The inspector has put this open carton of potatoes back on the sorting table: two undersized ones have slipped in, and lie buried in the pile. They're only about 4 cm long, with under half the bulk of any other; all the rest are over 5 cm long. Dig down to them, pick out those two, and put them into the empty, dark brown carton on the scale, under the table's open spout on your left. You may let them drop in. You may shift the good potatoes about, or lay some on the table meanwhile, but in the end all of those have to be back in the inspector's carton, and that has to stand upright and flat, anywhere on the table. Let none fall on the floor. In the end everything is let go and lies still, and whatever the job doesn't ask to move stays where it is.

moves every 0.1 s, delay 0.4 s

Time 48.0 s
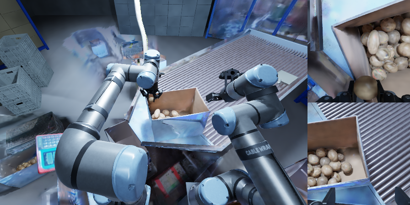C548 R580633373499588548600501501088 L490655398498600501598502479036

L499495499
L500496499
L500498500
hold
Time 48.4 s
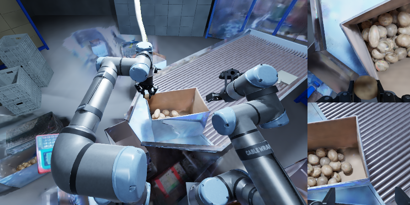C548 R580633373499588548600501501088 L486650396500600500596500473036

hold
hold
hold
L496506502
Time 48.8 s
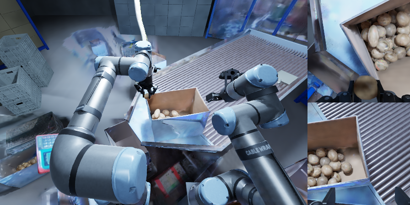C548 R580633373499588548600501501088 L486649396501600500596499472036

L485520506
L466542510
L445568513
L424591510
L435578507
L424591498
L417602486
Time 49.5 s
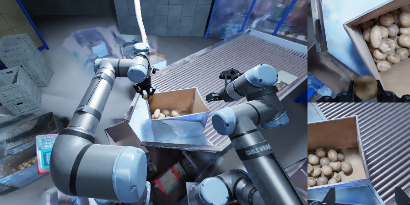C548 R580633373499588548600501501088 L481655398501600500596499473036

L433583485
L427593473
L427596461
L443577466
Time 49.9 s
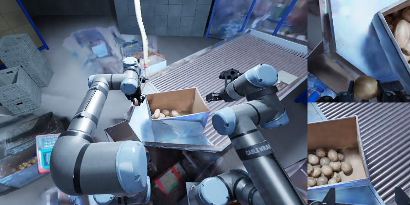C548 R580633373499588548600501501088 L464676399501600500596499473036

L445579457
L452574452
L458568451
L468555458
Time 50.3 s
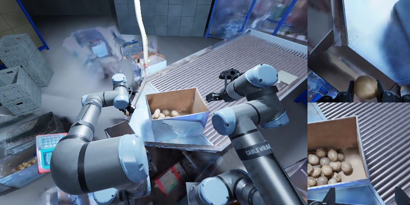C548 R580633373499588548600501501088 L445700392501600500596499473036

L479537470
L488522481
L494511489
L497506494
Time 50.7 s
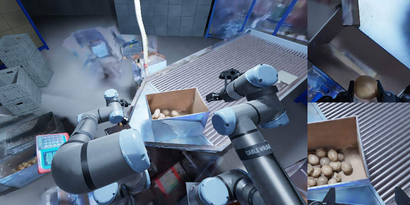C548 R580633373499588548600501501088 L435715382501600500596499473036

L499503497
L499501499
hold
hold
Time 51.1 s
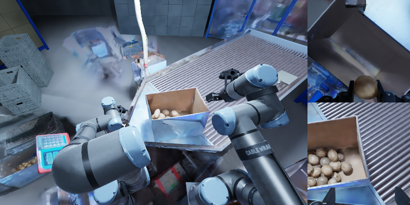C548 R580633373499588548600501501088 L432720378501600500596499473036

hold
L501499501500500501522
L501499501500500501522
L501499501500500500522
L501500500500500500522
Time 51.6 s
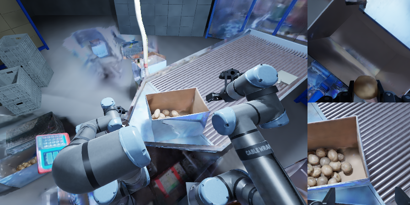C548 R580633373499588548600501501088 L432721377501600500596500473036

L500500500500500500520
L500501500500500500505
hold
hold
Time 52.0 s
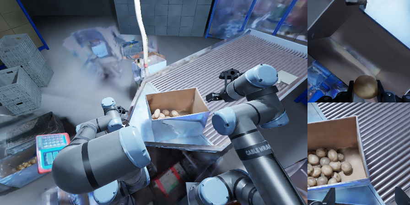C548 R580633373499588548600501501088 L432721378500600500596500473052

hold
hold
hold
hold
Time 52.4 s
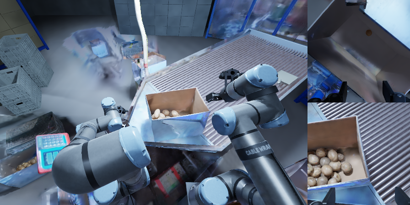C548 R580633373499588548600501501088 L432721378500600500596500473057

hold
L502482500
L504465500
L512443503
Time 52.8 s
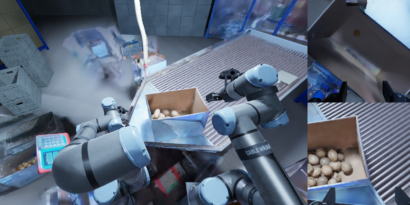C548 R580633373499588548600501501088 L432721378500600500596500473057

L519426506
L531418509
L527435508
L535435510
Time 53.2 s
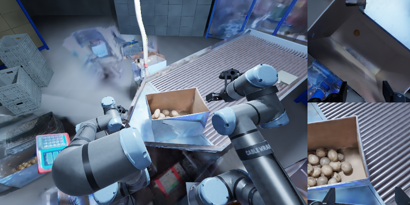C548 R580633373499588548600501501088 L433716378500600500596500473057

L543437512
L553433515
L562432517
L550447514
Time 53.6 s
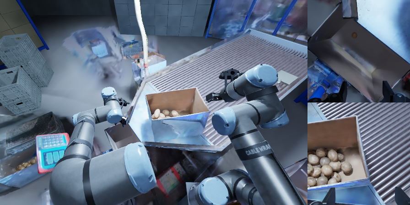C548 R580633373499588548600501501088 L439699380500600500596500473057

L553448514500501500500
L557450516
L565446518
L572444520
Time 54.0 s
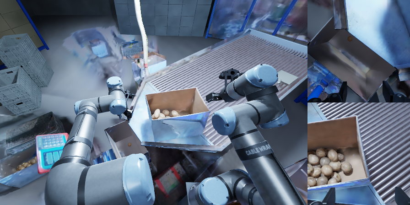C548 R580633373499588548600501501088 L451684384500600500596500473057

L557456516
L559456516
L562456517
L569452519500501500500
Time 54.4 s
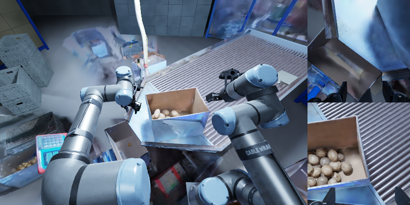C548 R580633373499588548600501501088 L467670389500600500596500472057

L575449521
L559460516
L561459517
L544471511
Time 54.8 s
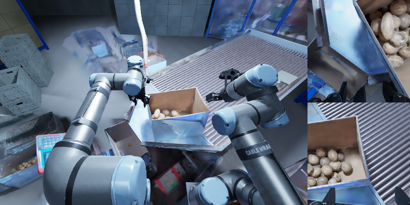C548 R580633373499588548600501501088 L479661392500600500596500472057

L531479508
L518488504
L509493502
L505496501
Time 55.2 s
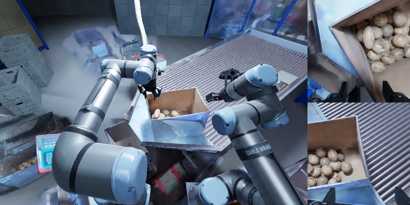C548 R580633373499588548600501501088 L496650397500600500596500471057

L502498500
hold
hold
hold
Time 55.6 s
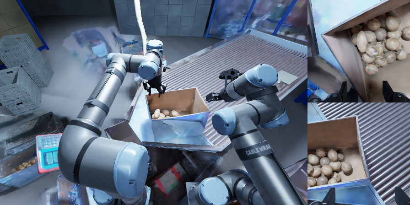C548 R580633373499588548600501501088 L499648398500600500596500471057

hold
L500505502500500501500
L501518509502500503500
L503537518504501506500
L505559527507501508500
L507579533509500511500
L509594534512500512500
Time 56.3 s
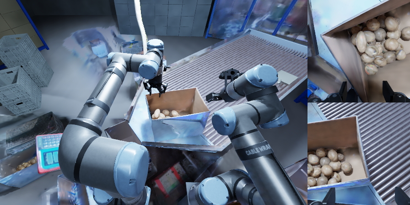C548 R580633373499588548600501501088 L499648398500600500596500471057

L509603531514500513500
L509606525515499514500
L508602517515499513500
L506592509514499512500
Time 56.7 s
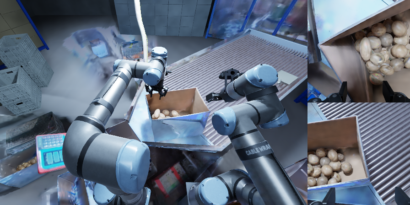C548 R580633373499588548600501501088 L500663405492600506595509471057

L504576503513499510500
L502556499510499507500
L501536498507499505500
L500521498504500503500
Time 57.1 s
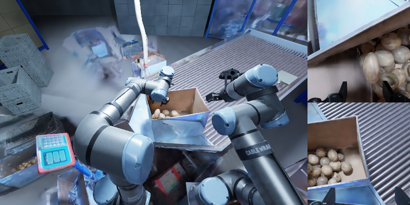C548 R580633373499588548600501501088 L503688411481597518594523473057

L500511499
L500506499
L500504500
L499502500
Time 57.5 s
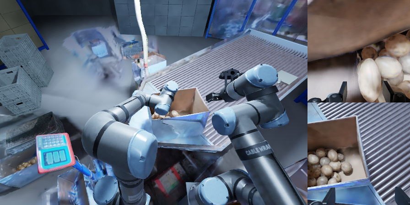C548 R580633373499588548600501501088 L503700411475594525592531476057

hold
hold
hold
hold
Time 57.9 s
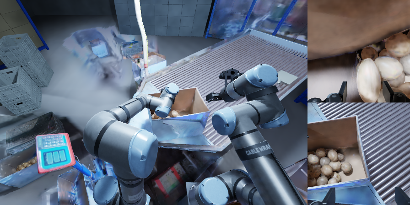C548 R580633373499588548600501501088 L503702411475593526592532476057

hold
L500503500
L500506499500499499500
L501509499
L501511498500498499500
L501513498
L501513498500497499500
L501513499
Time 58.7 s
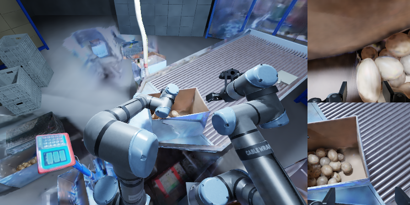C548 R580633373499588548600501501088 L503703411475593526592532476057

L500512500
L500511501
L499511502
L498511502
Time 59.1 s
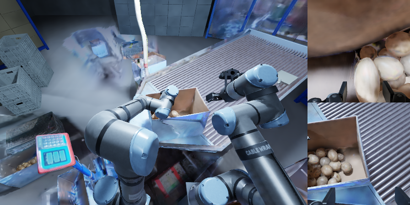C548 R580633373499588548600501501088 L503706411475593526593531478057

L498511503
L498511503
L498510503
L498510502
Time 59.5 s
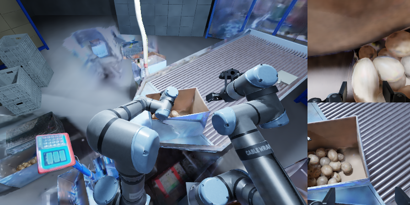C548 R580633373499588548600501501088 L503708411475593525593531479057

L498510502
L499508502500500500460
L499506501500500500460
L500504501500500500460
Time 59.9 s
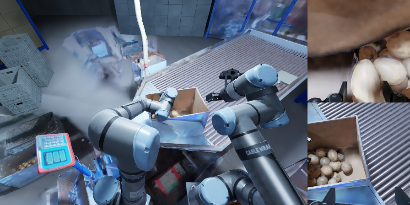C548 R580633373499588548600501501088 L502711412475593525593531479057

hold
L500501500500500500460
L500501500500500500460
L500500500500500500460
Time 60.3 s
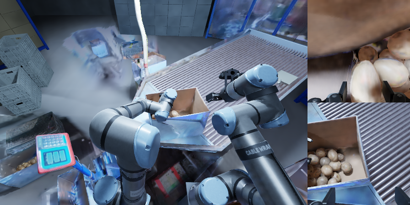C548 R580633373499588548600501501088 L502713412475593525593531479047

hold
hold
hold
hold
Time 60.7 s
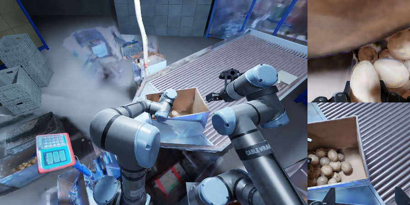C548 R580633373499588548600501501088 L502713412475593525593531479046

L501493499
L501487498
L513479498499500499490
L525472499
L531477499499501498490
L532484499
L531492499498500498490
L529498499
L527502499
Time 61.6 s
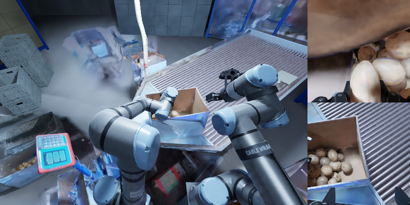C548 R580633373499588548600501501088 L505709412475594524593530479046

L527503499498500498490
L522502499
L520506499
L519509499498500499490
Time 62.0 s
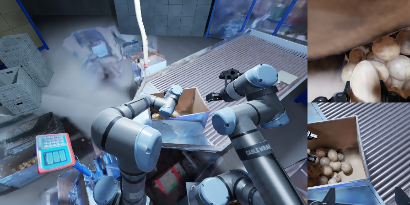C548 R580633373499588548600501501088 L512707411476594523593529478046

L519512499
L519514500498500498490
L519515500
L518515500498501498490
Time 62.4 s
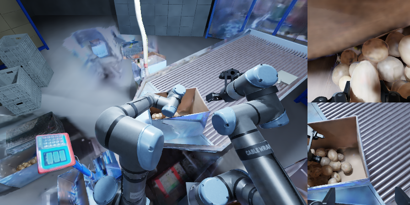C548 R580633373499588548600501501088 L517708411478595522594527478046

L517516500
L515518501
L514520501
L511518501
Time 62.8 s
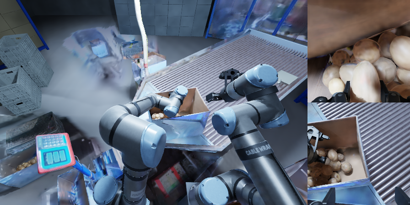C548 R580633373499588548600501501088 L521712411478596520594526477046

L508516501
L506515501
L504510500500500499514
L503507500499500499509
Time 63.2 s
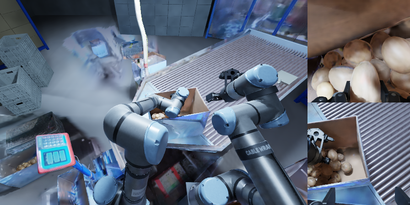C548 R580633373499588548600501501088 L525717411479596519594525476046

L502504500499500499509
L501502500500500500509
L501501500500500500508
hold
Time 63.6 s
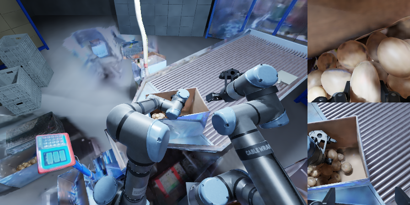C548 R580633373499588548600501501088 L525720412480596519594525476046

hold
hold
hold
hold
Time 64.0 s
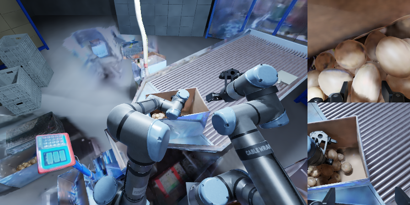C548 R580633373499588548600501501088 L526720411480596519594524476055

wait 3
L500493499
L500486499
L499476498498508501500
L498467497496516502500
L496467497494523504500
L495470498493528504500
L492474499492531505500
L491477499492532505500
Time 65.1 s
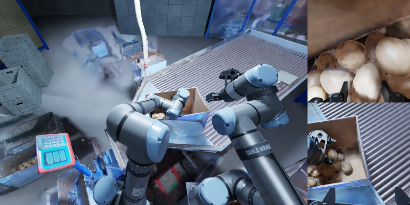C548 R580633373499588548600501501088 L526717411480596519593525473055

L488479499492533505500
L486481500492533505500
L484483500492533505500
L482485500492533505500
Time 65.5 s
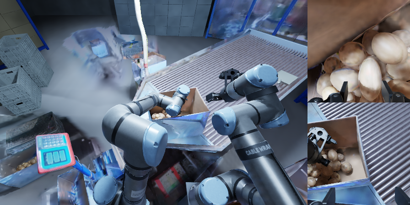C548 R580633373499588548600501501088 L525710411481597518581526448055

L481488500492533505500
L480490500492533506500
L479493499492533506500
L479494499492532506500
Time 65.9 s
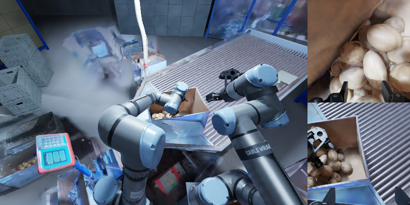C548 R580633373499588548600501501088 L522706411481597517565525428055

L483496499494525504500
L483497499494523504500
L484498499494522503500
L485499499494521503500
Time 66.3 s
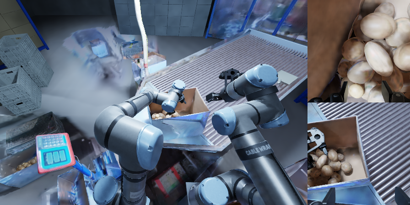C548 R580633373499588548600501501088 L517704411481597515541522412055

L485499499495520503500
L486499499495519503500
L487499498495518503500
L488499499496517503500
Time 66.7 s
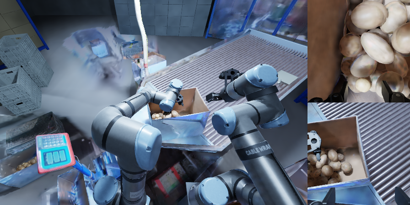C548 R580633373499588548600501501088 L513703411481597514522519404055

L489500498496515503500
L489500498496514502500
L490500499497513502500
L490500499497512502500
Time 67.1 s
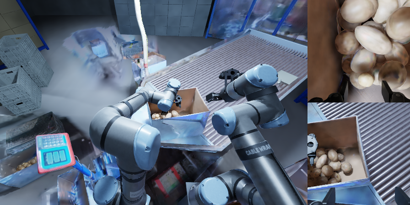C548 R580633373499588548600501501088 L511703411481597514506515401055

L492500499497511502500
L492500499498509502500
L494499499498508501500
L494499499498507501500
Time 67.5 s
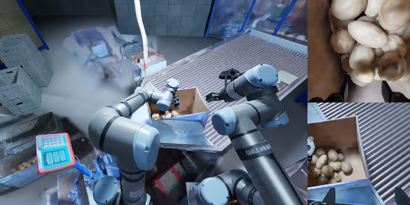C548 R580633373499588548600501501088 L508703410480597513494512401055

L494499499498506501500
L494500499498506501500
L494500499498506501500
L494500499498506501500
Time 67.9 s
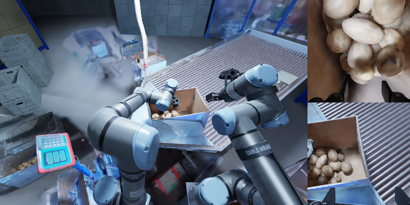C548 R580633373499588548600501501088 L507703410480597513487510401055

L495500499498506501500
L495500499498506501500
L495500498498506501500
L494500498499507501500
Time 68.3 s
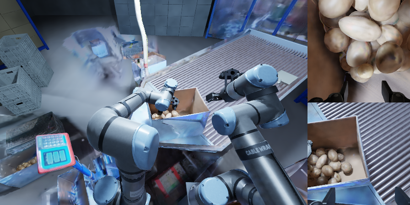C548 R580633373499588548600501501088 L506703410480597512481509402055

L494500498499507501500
L495500499499506501500
L496499500499504501500
L497499500
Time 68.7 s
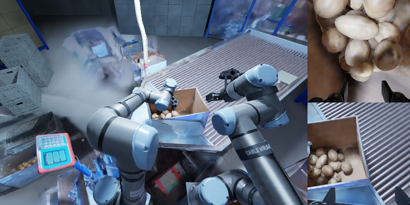C548 R580633373499588548600501501088 L505704410480597512476507403055

L498499500
L498499500
hold
hold
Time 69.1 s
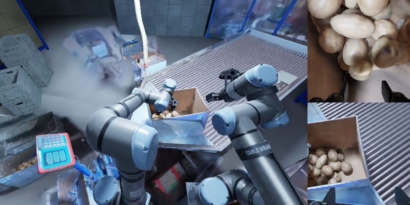C548 R580633373499588548600501501088 L504704410479597512472506404055

hold
hold
hold
hold
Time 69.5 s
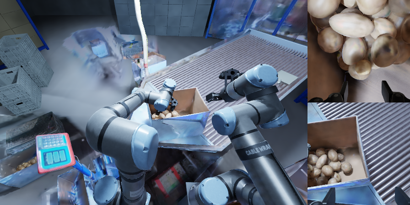C548 R580633373499588548600501501088 L504703410479597512471506404055

hold
L500501500
L500502500
L500503500
L499504500
L499505500
L499506500
L499506500499499499500
L499506500
L499506499
L499506499
L499507499
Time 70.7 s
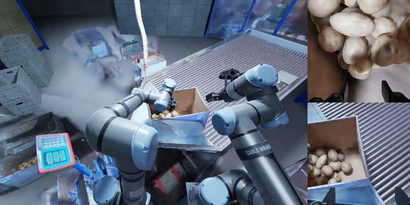C548 R580633373499588548600501501088 L503704410479597512471506404055

L499507500
L499507500
L499507500
L499507500
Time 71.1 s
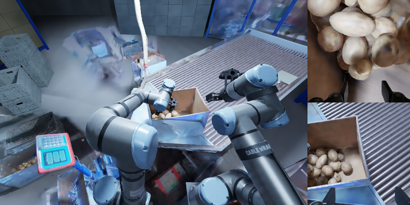C548 R580633373499588548600501501088 L503705410480597512472506404055

L499506500
L500506500
L500506500
L500507500
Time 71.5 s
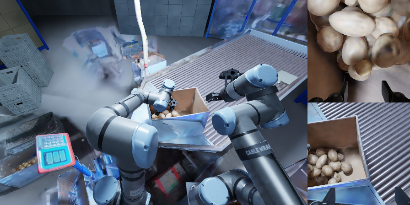C548 R580633373499588548600501501088 L503706410480597512472506404055

L499507500
L499507499
L499507499
L499507499499500500500
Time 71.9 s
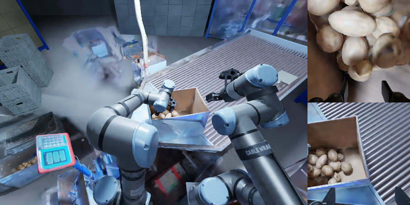C548 R580633373499588548600501501088 L503706410480597512472506404055

L499506500
L499506500
L499506500
L499506500
